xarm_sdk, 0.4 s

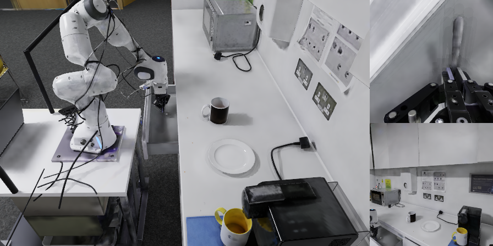R 286 304 -172, 0 -2 -100, 68 74 -1, 9. Camera 409 -950 819, 1 75 -66, 100 -1 0
arm.set_servo_cartesian([286.2, 304.4, -172.4, -179.1, 0.8, 137.5])
arm.set_gripper_position(87)

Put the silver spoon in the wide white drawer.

arm.set_servo_cartesian([289.3, 313.9, -173.7, -179.9, 0.2, 137.5])
arm.set_gripper_position(0)
